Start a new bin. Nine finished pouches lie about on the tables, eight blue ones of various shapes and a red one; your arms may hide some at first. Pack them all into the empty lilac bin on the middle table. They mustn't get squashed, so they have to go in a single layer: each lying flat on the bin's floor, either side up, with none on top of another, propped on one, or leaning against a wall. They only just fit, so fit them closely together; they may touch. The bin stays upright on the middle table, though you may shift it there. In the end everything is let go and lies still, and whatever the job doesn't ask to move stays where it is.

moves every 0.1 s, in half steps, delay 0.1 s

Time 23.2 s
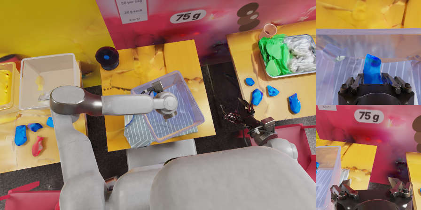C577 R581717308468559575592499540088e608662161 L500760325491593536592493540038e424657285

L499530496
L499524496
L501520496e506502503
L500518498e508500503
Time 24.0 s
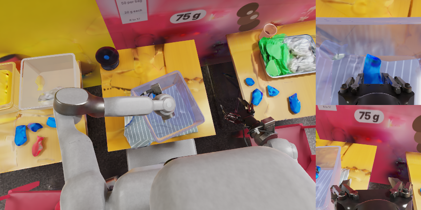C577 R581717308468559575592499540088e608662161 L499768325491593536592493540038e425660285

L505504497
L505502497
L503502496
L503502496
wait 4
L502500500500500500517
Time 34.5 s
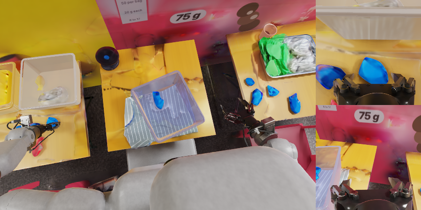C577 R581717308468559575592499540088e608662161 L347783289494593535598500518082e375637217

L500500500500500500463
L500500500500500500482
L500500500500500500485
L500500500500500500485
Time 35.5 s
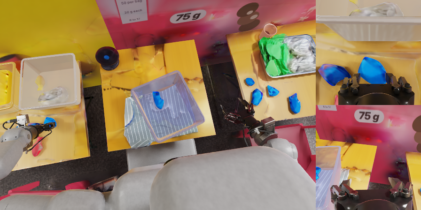C577 R581717308468559575592499540088e608662161 L348776287494594534598500518055e374633211

L576418507504512499490
L557448510505508497490
L521480511
L501494504
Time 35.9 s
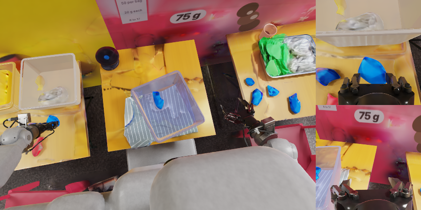C577 R581717308468559575592499540088e608662161 L359765288497593536599499512055e375628201

L498494502
L497496504
L497496504
L498496502
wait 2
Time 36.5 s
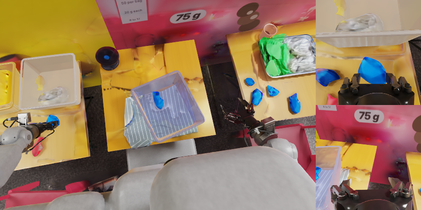C577 R581717308468559575592499540088e608662161 L359764288496593536599499512055e375627199

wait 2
L535466499502506500490
L569430496506512501490
L596420504510514497490
L606426505510516497490
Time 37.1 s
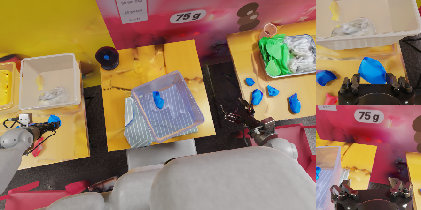C577 R581717308468559575592499540088e608662161 L367755287497592538600500507055e376625192

L592446507508514499490
L576460509506510499490
L569470510504510499490
L567472514504512499490
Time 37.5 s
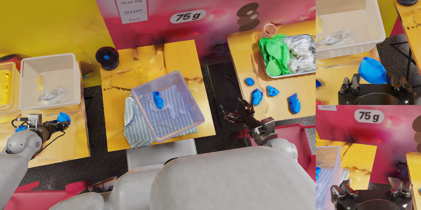C577 R581717308468559575592499540088e608662161 L384745288501590543600499498055e379623184

L566476516505512497490e499488506
L566478518504510499490e496490512
L570486516502512498490
L576488517503512496490
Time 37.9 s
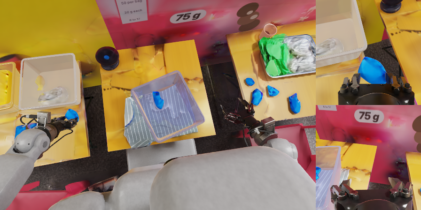C577 R581717308468559575592499540088e608662161 L396740292505589545600499491055e379621184

L572488521502512498490
L573488523503514496490
L573488529503514496490
L571490526500512498490
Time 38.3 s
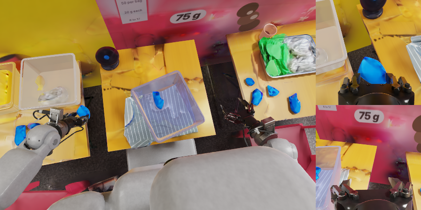C577 R581717308468559575592499540088e608662161 L410738296511588546598498482055e377623189

L573488527500514498490
L573488527500514498490
L571488526500514498490
L573486523499516496490
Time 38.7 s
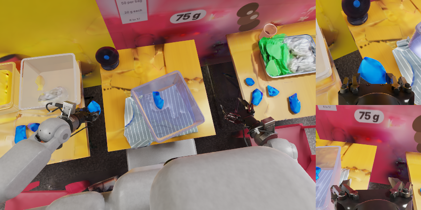C577 R581717308468559575592499540088e608662161 L424735301515588545596497473055e375626197

L570484520498516498490
L568482520498516498490
L570482516496516497490
L569482514496516499490
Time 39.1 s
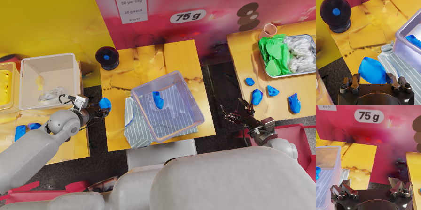C577 R581717308468559575592499540088e608662161 L438733305521589541593495463055e374629206

L571480512496516499490
L571480510494516499490
L572482506494516499490
L568482506496516501490
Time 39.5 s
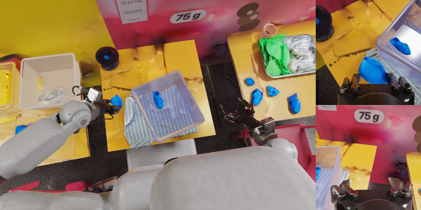C577 R581717308468559575592499540088e608662161 L452729307526590534588492453055e374629219

L568486502496516501490
L569488500496516501490
L569492496496516501490
L569492496496516501490
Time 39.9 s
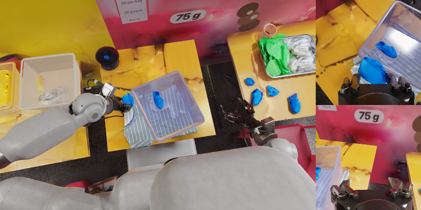C577 R581717308468559575592499540088e608662161 L466725307529591529583491445055e377624234

L572498492496516501490e531470581
L570502492498514502490e537468582
L566512489498514502490
L567516485498514502490
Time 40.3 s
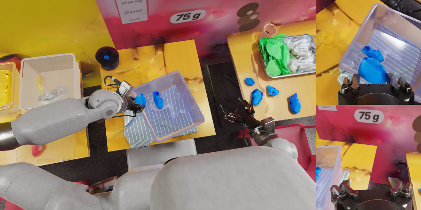C577 R581717308468559575592499540088e608662161 L481725306531592524576490436055e383620250

L565524483498512502490
L567528481500512500490e554482576
L562534479500510500490e558478575
L552538477499510504490
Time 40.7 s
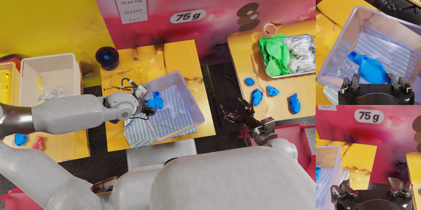C577 R581717308468559575592499540088e608662161 L495729303533592521571490430055e392619264

L552542477500510502490
L557546472498510502490
L553548471498510502490e564512560
L554546474500508500490e567512556
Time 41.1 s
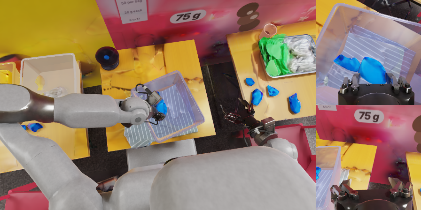C577 R581717308468559575592499540088e608662161 L506737299533592519566492425055e403622276

L544552476499508504490
L544556474497508504490
L542560476500506502490
L540562477500506502490
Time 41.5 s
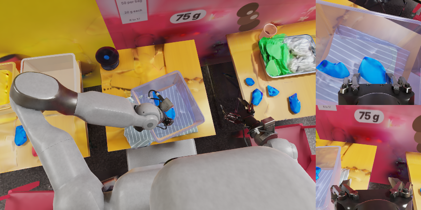C577 R581717308468559575592499540088e608662161 L516746295533593518561493421055e415627286

L527562480
L516558488
L505538493
L501534494e499536496
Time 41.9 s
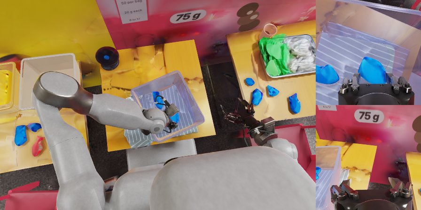C577 R581717308468559575592499540088e608662161 L521756292533593517559494420055e422635290

L500536498e495540493
L499536494
L501528496
L501524496
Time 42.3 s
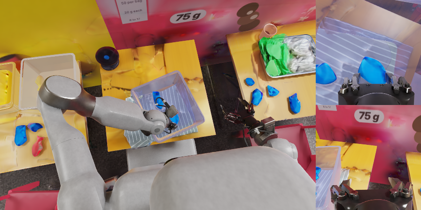C577 R581717308468559575592499540088e608662161 L521763292532593517560494420055e422642289

L501522494
L501520496e497522493
L501520494e495524491
L501518496
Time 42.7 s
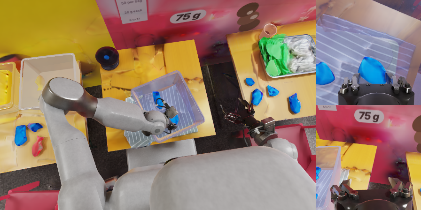C577 R581717308468559575592499540088e608662161 L521766292532593517559494420055e423644288

L501516496
L500510498
L501506494
L501504494
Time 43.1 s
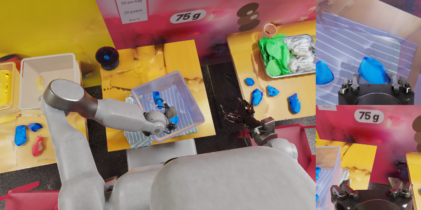C577 R581717308468559575592499540088e608662161 L521768292532593517560494420055e423647288

L501504494
L501504494
L501504494
L501502496
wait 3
L500502500500502500519
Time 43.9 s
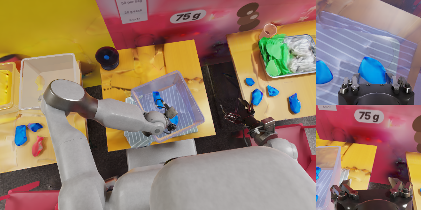C577 R581717308468559575592499540088e608662161 L521769292532593517560494420055e423647288

L500500500500502500519
L500500502500500500514
hold
hold
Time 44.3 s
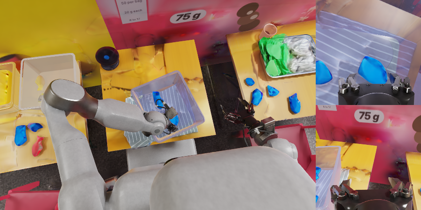C577 R581717308468559575592499540088e608662161 L521769291533593516559493420072e423647288

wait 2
L500478502
L498456502
L489424508
L480404509
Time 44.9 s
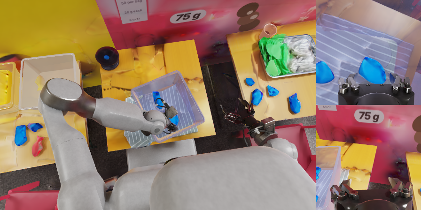C577 R581717308468559575592499540088e608662161 L521765291532593516559493420072e422644288

L464392511503500494500
L448392509501500492500
L428400506
L424406505501498494500
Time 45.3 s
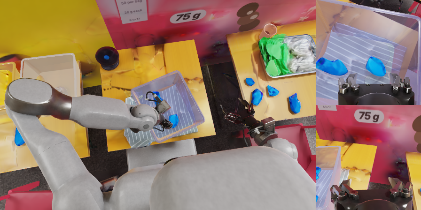C577 R581717308468559575592499540088e608662161 L513746292535593515559491420072e409629282

L413420500499496494500
L400434496499496496500e425416390
L412454493500496498500e447426405
L424470495502494500500
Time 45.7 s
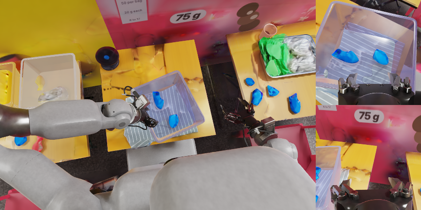C577 R581717308468559575592499540088e608662161 L494728292539591515560488421072e390613260

L429484488498494500500
L429488488498494498500
L429496488500492498500e473478421
L432502484500492500500e480476426
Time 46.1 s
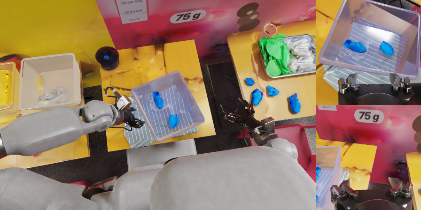C577 R581717308468559575592499540088e608662161 L479725290539591516562487423072e382609242

L430506484500494502500
L434510484498492500500
L434514482498492498500
L432516484500492500500e487508423
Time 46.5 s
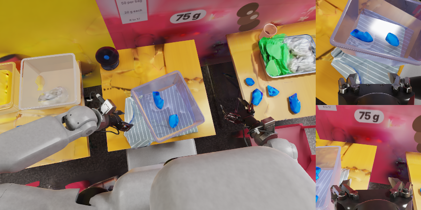C577 R581717308468559575592499540088e608662161 L465726286538591517565487426072e378608226

L434518484500490500500e492506428
L434518484500490500500
L432520484500490500500
L434518484500490500500e501510436
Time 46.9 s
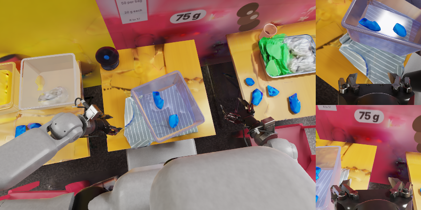C577 R581717308468559575592499540088e608662161 L451730282536591518569487429072e376610211

L439516489500490500500e516416512
L424518483499490506500
L424526481493492509500
L447526474488498510500
